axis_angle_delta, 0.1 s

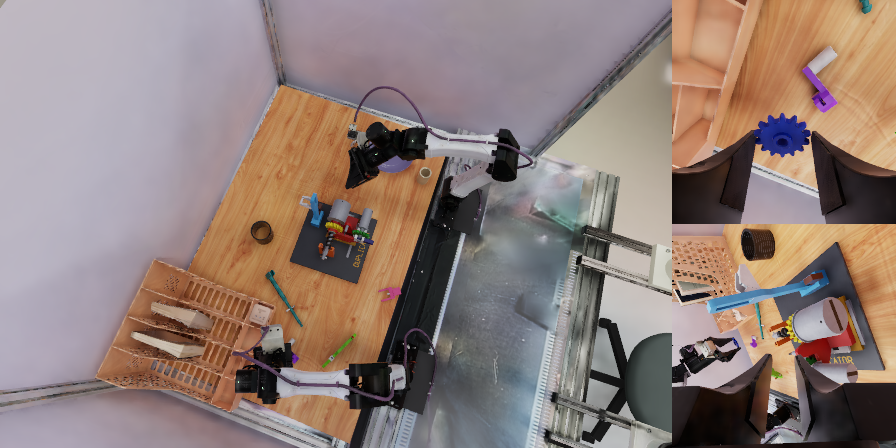R 337 -177 208, 66 45 -61, -35 -53 -77, 25. L 369 405 86, 22 -32 -92, -89 -44 -6, 52. Camera 214 303 1349, 10 -28 -95, -94 -34 0

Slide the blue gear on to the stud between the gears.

right position: 0.4 3.9 1.1; rotation: -0.42 -0.48 0.77 6.3
left position: 0.4 -4.3 1.5; rotation: -0.57 -0.55 -0.61 5.9; gripper: 1.1
